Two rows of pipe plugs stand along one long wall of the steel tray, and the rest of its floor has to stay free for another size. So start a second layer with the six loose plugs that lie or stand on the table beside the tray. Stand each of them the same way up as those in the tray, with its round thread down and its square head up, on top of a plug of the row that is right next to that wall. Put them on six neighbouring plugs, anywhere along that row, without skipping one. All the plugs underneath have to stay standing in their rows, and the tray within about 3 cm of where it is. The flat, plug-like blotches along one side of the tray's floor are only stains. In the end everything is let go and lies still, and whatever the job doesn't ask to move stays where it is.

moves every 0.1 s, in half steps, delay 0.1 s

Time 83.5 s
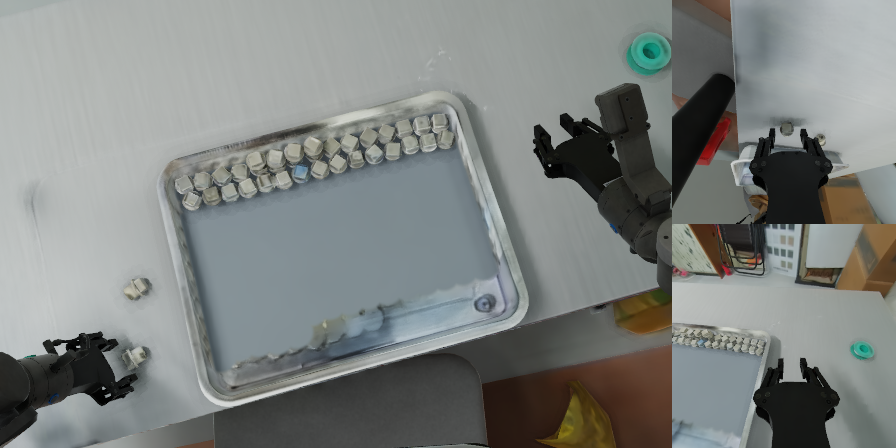C577 R563748337466558574591501541029e631667237 L426779264529594518446501584045e376658206

L501516497
L501516497
L501516497
L499510498
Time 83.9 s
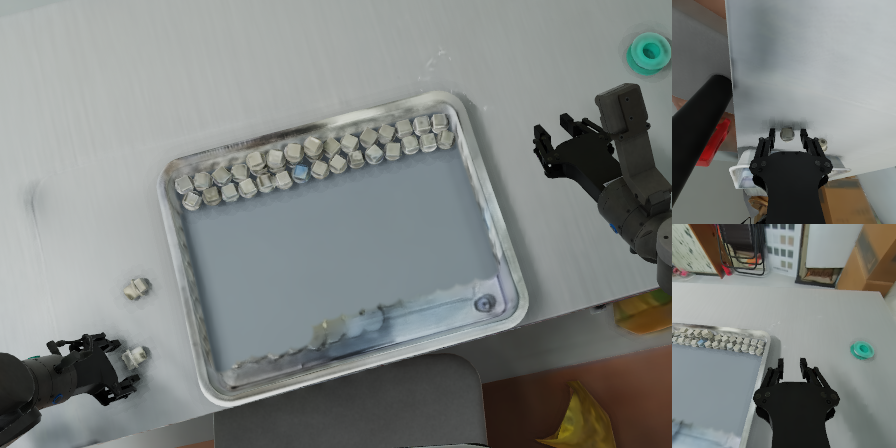C577 R563748337466558574591501541029e631667237 L426782264529594518446500584045e376659208

L499504498
L500500500500500500460
L502500499500500500460
L502500499500500500467
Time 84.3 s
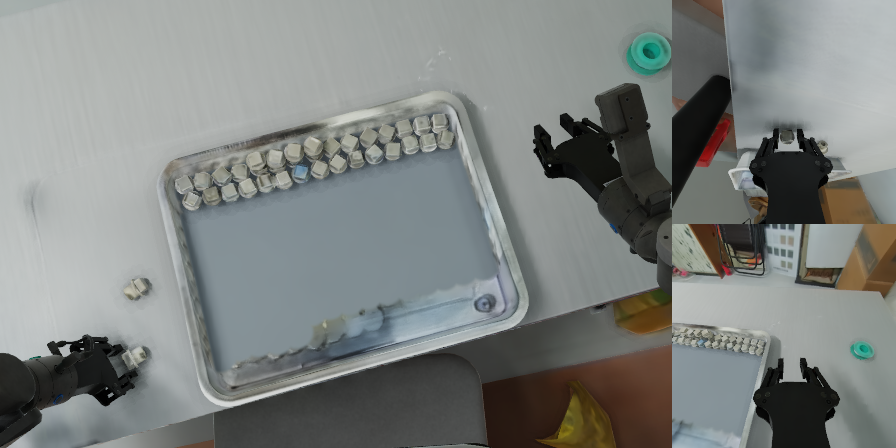C577 R563748337466558574591501541029e631667237 L426783264529594518446500584018e376660209

L502500499500500500483
L501500497500500500483
L499500498500500500483
L500500500
hold
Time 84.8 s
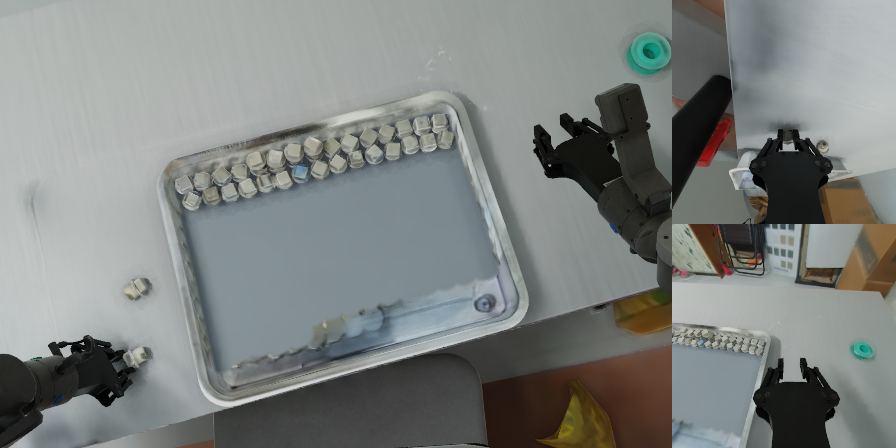C577 R563748337466558574591501541029e631667237 L426783264529594518446501584018e376659208

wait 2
L502470506499498503490
L504440511496494506490
L517420536492488513490
L525418551490484519490
L532428561488484521490
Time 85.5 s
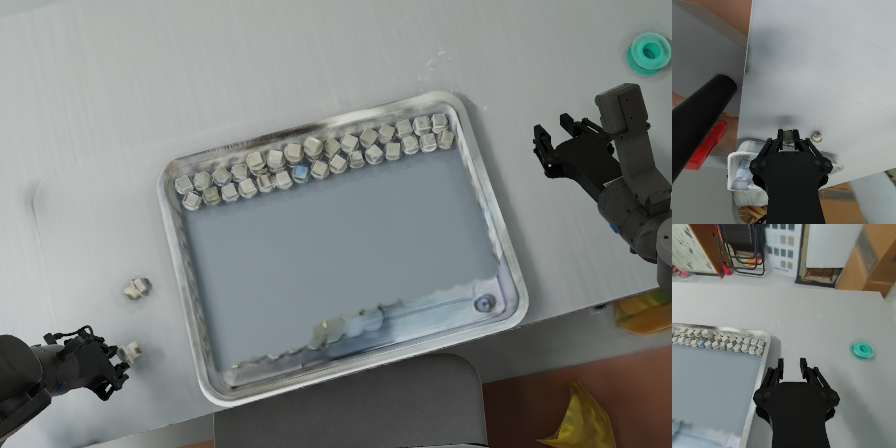C577 R563748337466558574591501541029e631667237 L427772266520597513439502579018e376658208

L530442559487482522490
L530456561484484521490
L529464562484484521490
L517478543491446512490
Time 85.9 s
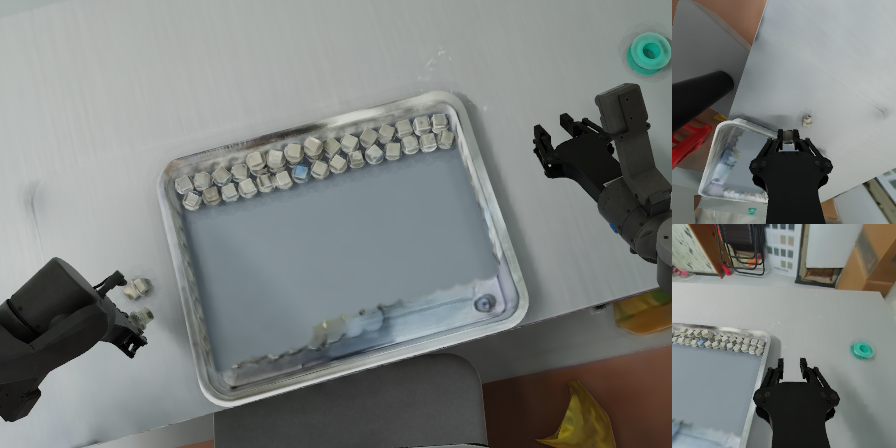C577 R563748337466558574591501541029e631667237 L434761276503600500427502568018e378662226

L504490522498408507490e506490530
L493498505498378505490e501492504
L487498498496362506490
L482500492493358505490
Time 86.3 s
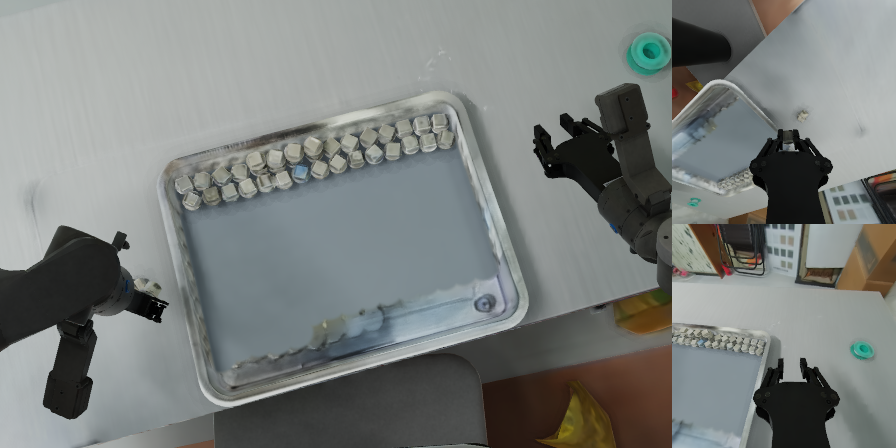C577 R563748337466558574591501541029e631667237 L436760280503600502403502524018e379662232

L486500490495370504490
L496500495498384501490
L500498500500392500490
L498500501500394500490
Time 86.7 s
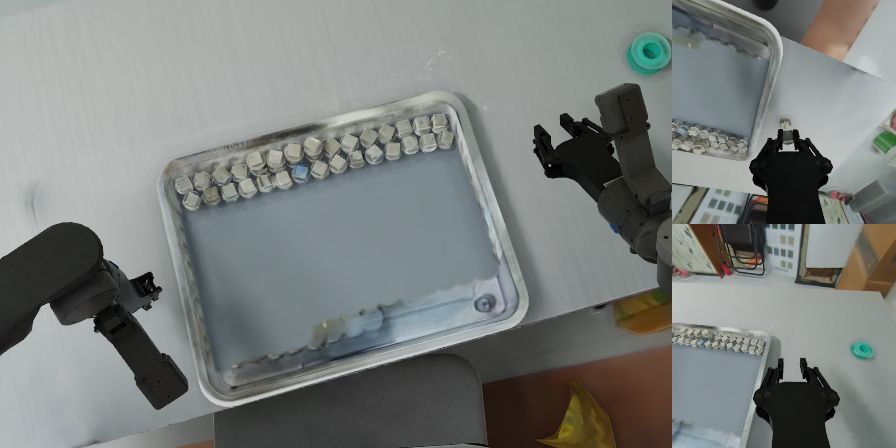C577 R563748337466558574591501541029e631667237 L434760279500600500423500436018e379662231

L500500500500394500490
L512490521496430489490
L523482541494466477490
L523480558496478472490
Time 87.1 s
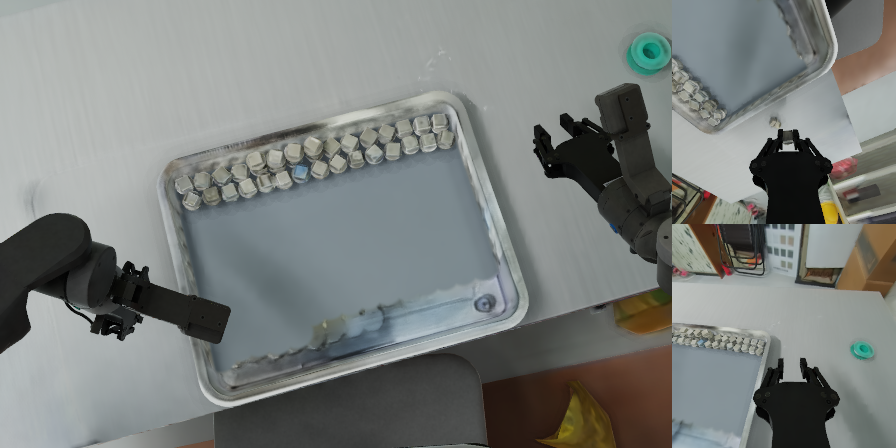C577 R563748337466558574591501541029e631667237 L437758281509600497475500403018e379663230

L523484558496478472490
L525488557496478472490
L525492557498478471490
L524496555498478471490
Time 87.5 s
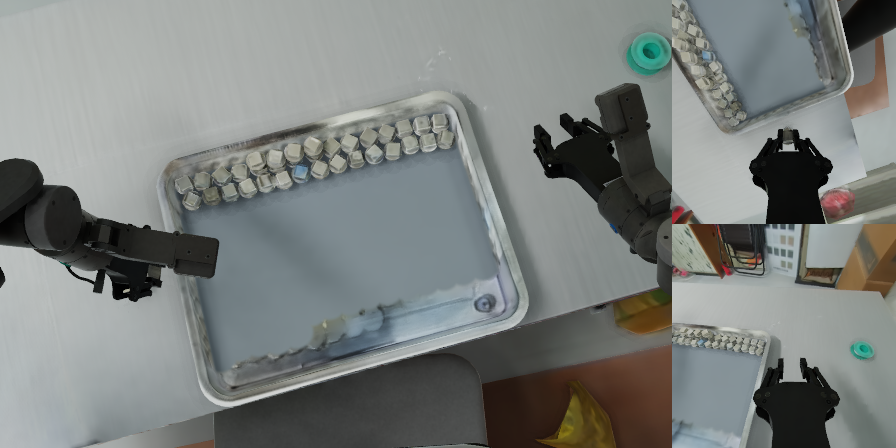C577 R563748337466558574591501541029e631667237 L443756292531595497490500400018e380665233

L523500553499478473490
L523502553501478472490
L523506553502478470490
L523508551503478471490
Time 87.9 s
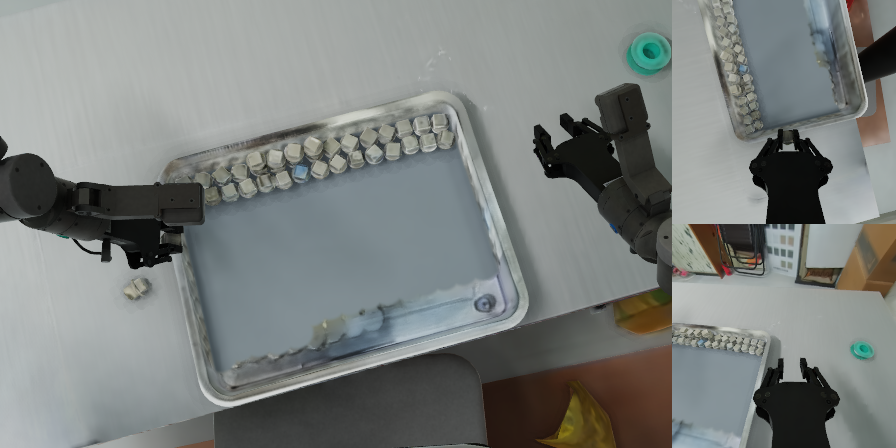C577 R563748337466558574591501541029e631667237 L448756302551586503506500400018e381668235

L523510551503478471490
L525512551504478471490
L525514551505478473490
L526516548507480472490
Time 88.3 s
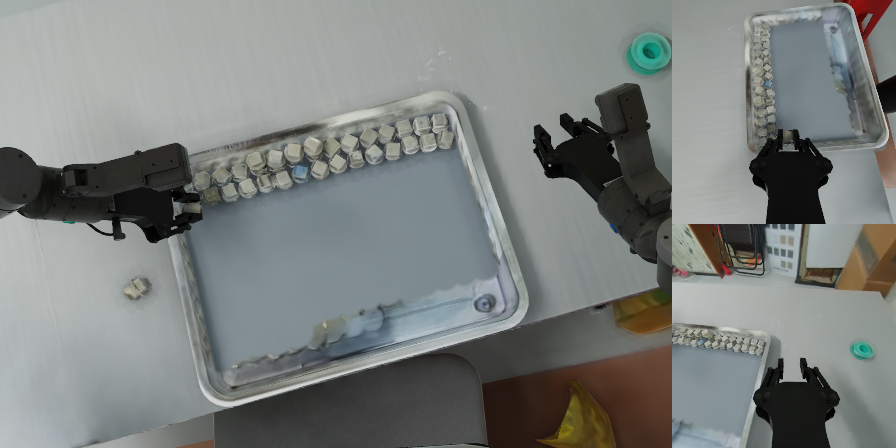C577 R563748337466558574591501541029e631667237 L454758313566573515522500402018e382672237

L525516551507480472490
L521520548507478472490
L521518541508482476490
L515518529505486483490
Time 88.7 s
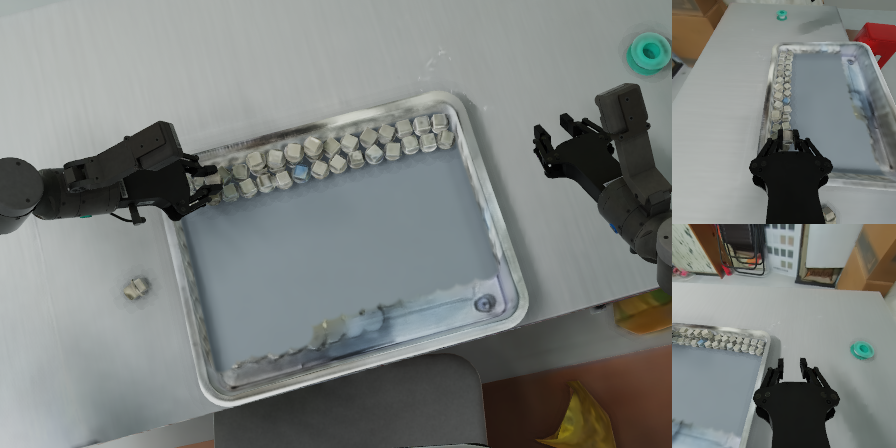C577 R563748337466558574591501541029e631667237 L459760322576558529535501406018e385679239

L511518524504490488490e513532502
L509516520503492490490e513530502
L507516514504494492490
L507512513504494494490
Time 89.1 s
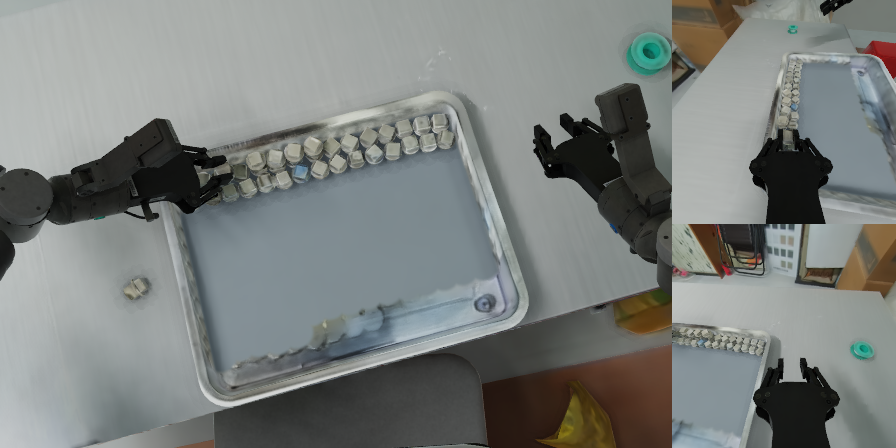C577 R563748337466558574591501541029e631667237 L461764326578551535540500408018e388684240

L504512511502494495490
L506510511502496495490
L505510513502496495490
L505510513502496495490
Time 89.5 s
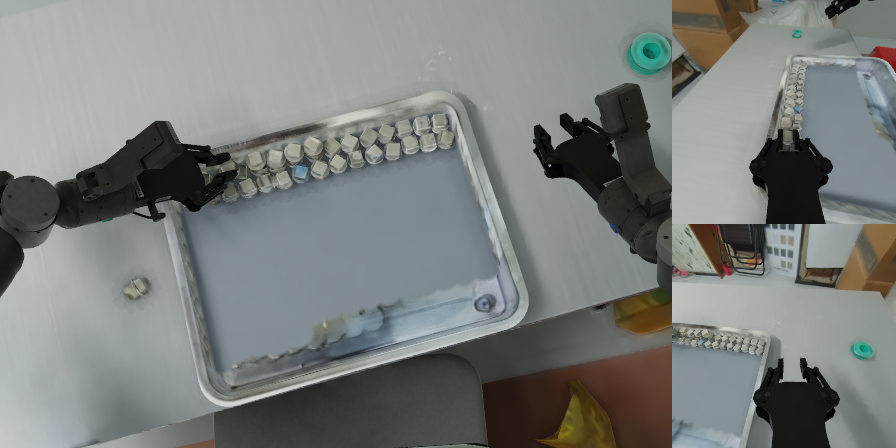C577 R563748337466558574591501541029e631667237 L462766328579549538543500410018e389687241

L503506508
L501500504
L501498504
L501498504
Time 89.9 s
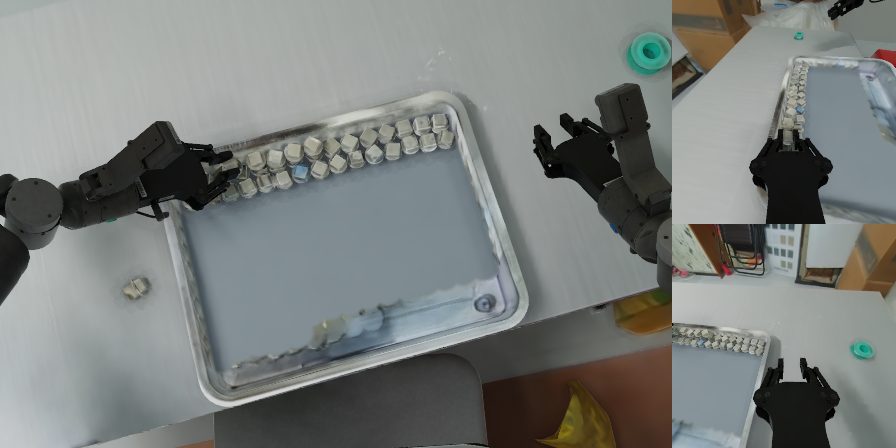C577 R563748337466558574591501541029e631667237 L462767329579547539544500410018e390688242

L501498504
L499498503
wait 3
L501504502
L503510503
L505514502
L507514502
L506514500
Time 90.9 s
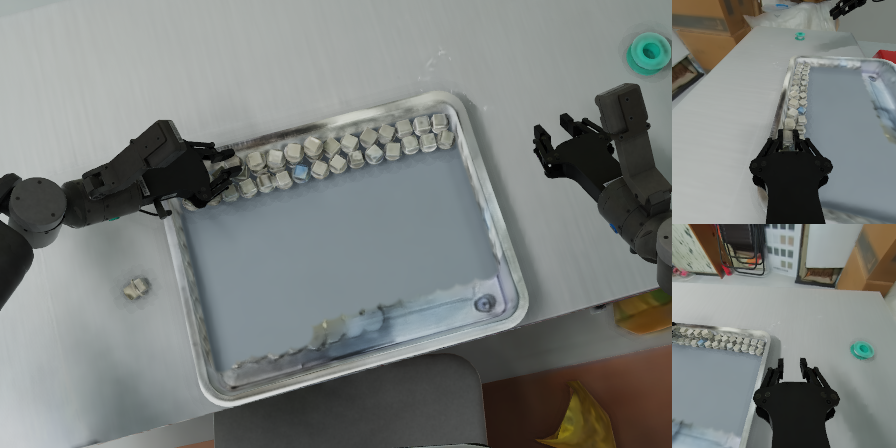C577 R563748337466558574591501541029e631667237 L463768330579547540544501410018e391689243

L504510499
L501506497
L501504496
L501504496
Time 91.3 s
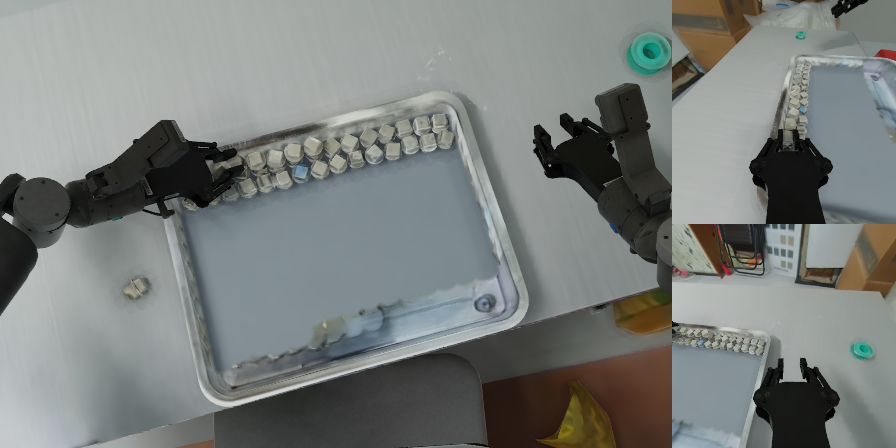C577 R563748337466558574591501541029e631667237 L463770330579547539544501410018e392690243

L501504496
L501502496
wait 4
L500500500500500500514
L500500500499500498511
L500500500499500498509
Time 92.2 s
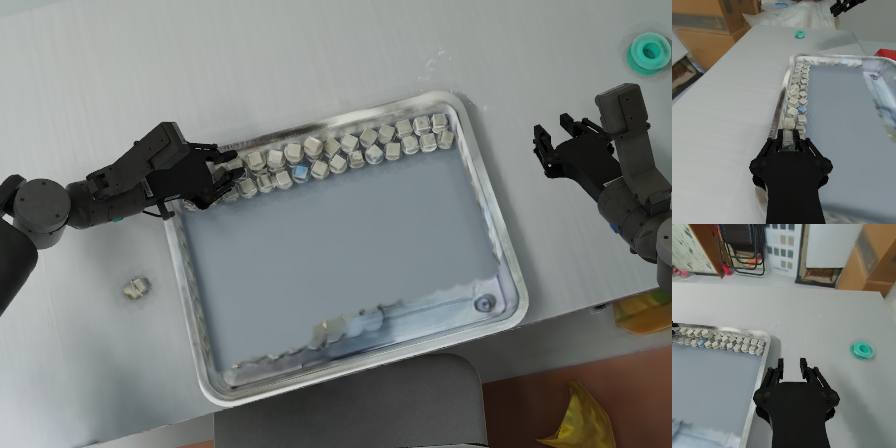C577 R563748337466558574591501541029e631667237 L463770329580547539544500410027e392690243

hold
hold
hold
L495486491496498508500
L486472484491496516500
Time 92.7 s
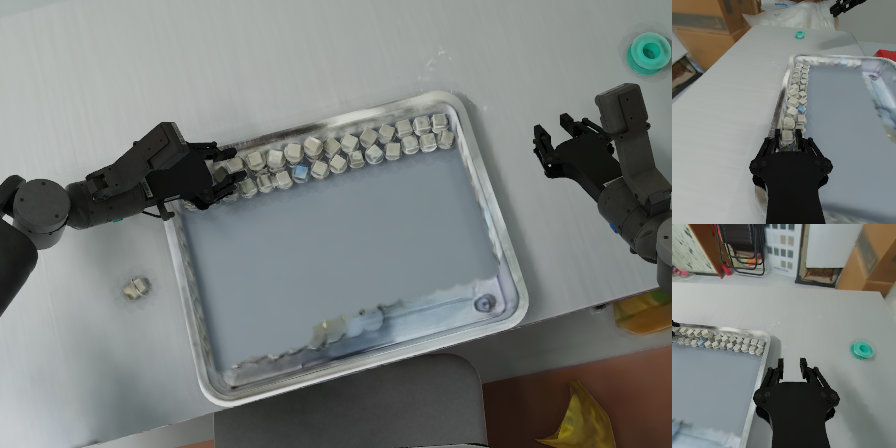C577 R563748337466558574591501541029e631667237 L463770329578549539545499411027e390688242

L475466473488496526522
L470472464485498531522
L470476458484498533515
L471480460484496533500
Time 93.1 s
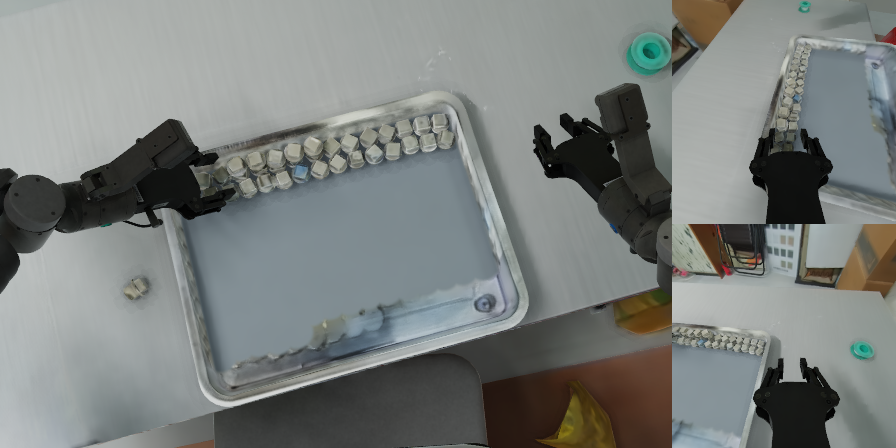C577 R563748337466558574591501541029e631667237 L457765322564568535548499412048e384679237

L471482461484496531500
L469486462484496531500
L469488462484496531500
L471492460482496532500
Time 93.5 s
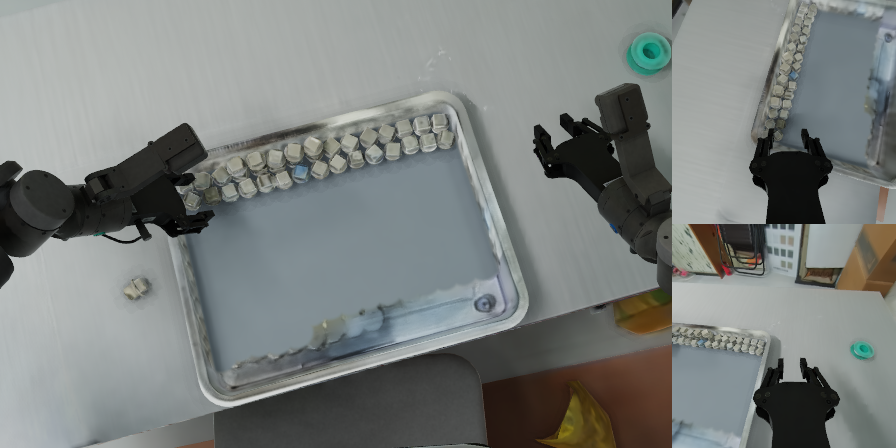C577 R563748337466558574591501541029e631667237 L450763314545585526551500414049e382673235

L469494462482496532500
L469498462482496532500
L472502463482496532500
L472504463481496530500
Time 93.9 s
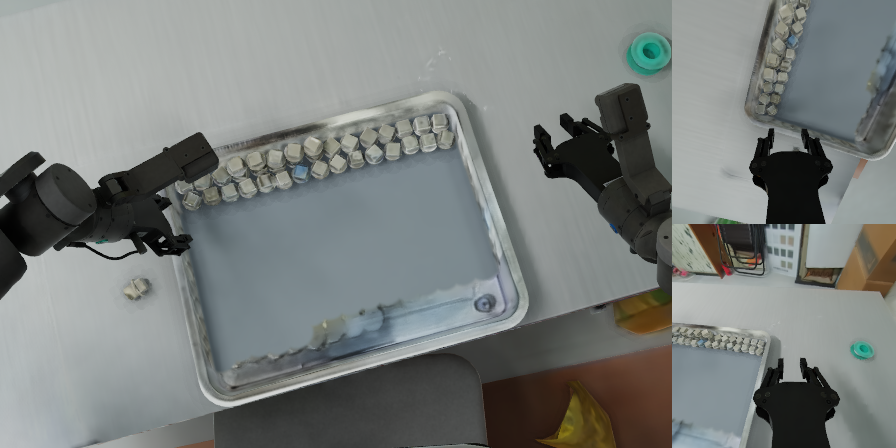C577 R563748337466558574591501541029e631667237 L443763305522596515555500416049e382671237

L471508461481496530500
L469512462481496530500
L471518461479496531500
L473520467480496528500
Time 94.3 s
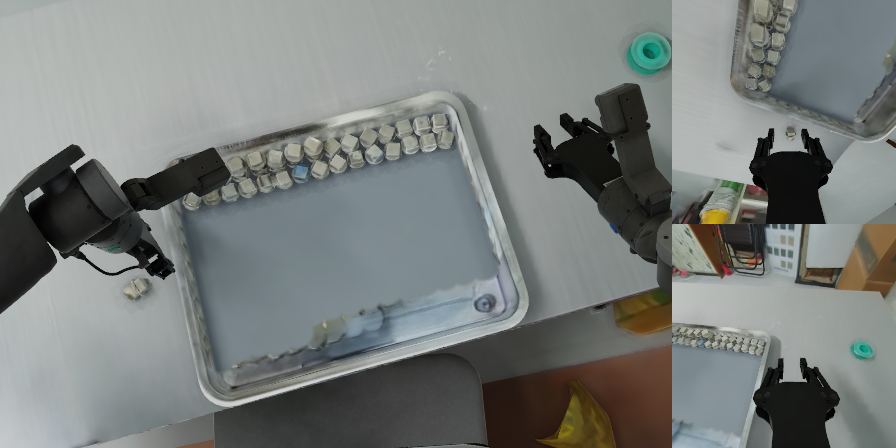C577 R563748337466558574591501541029e631667237 L438766296502600500558499419049e385670244

L472512482488500521500
L476514492495500515500
L483520489493498511500
L488520490493500509500e518488527
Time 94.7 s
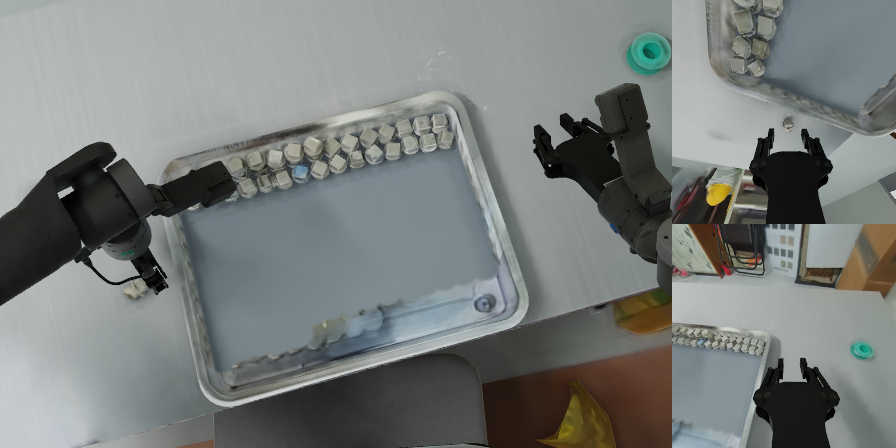C577 R563748337466558574591501541029e631667237 L434770293490599493559500419049e389664252

L489516493494500508500
L492514494496500508500
L493514492496498506500
L493514492496498506500e516484520
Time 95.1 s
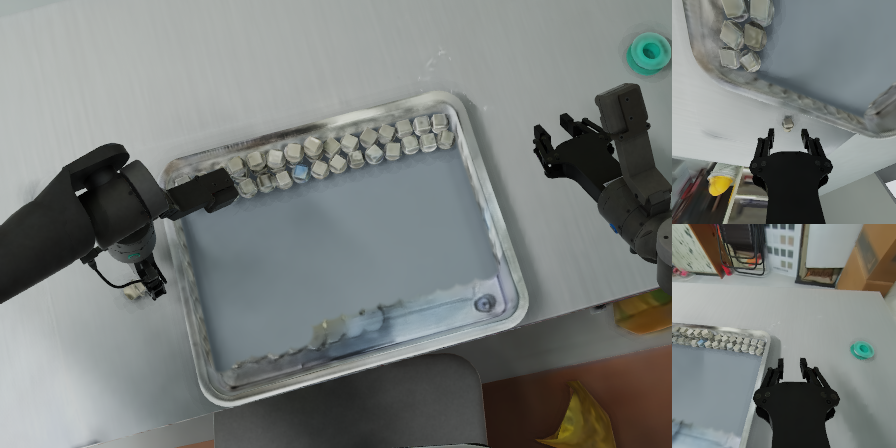C577 R563748337466558574591501541029e631667237 L432773292486598490559500420049e392663256

L491512493496500506500e517480524
L491508499
L494504500
hold
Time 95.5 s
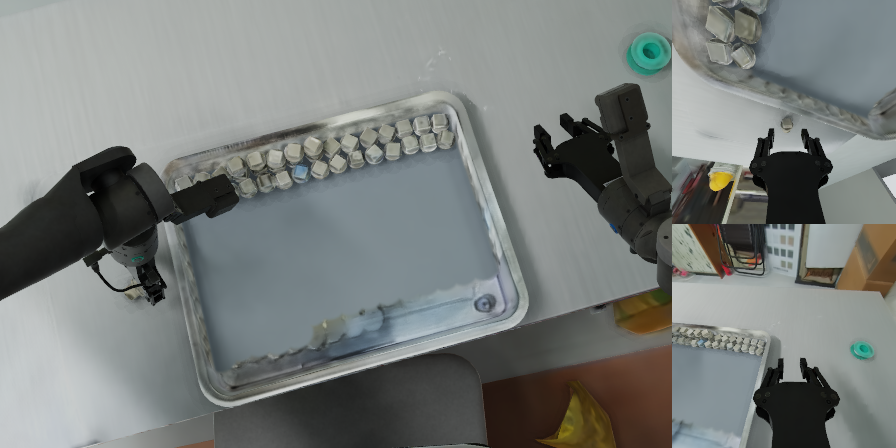C577 R563748337466558574591501541029e631667237 L431775291484598488559500420049e394662259

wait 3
L500512500501498502496
L500524500
L503526497
L502522499e518486521
